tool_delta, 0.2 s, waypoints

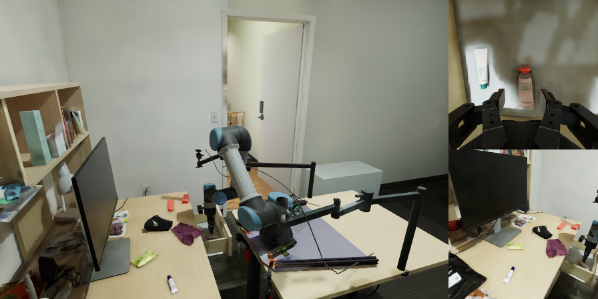R -87 964 1363, 2 99 -17, -22 17 96, 48. Camera 813, 0 30 95, 100 0 0

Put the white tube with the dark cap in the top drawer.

R527480436494502514499
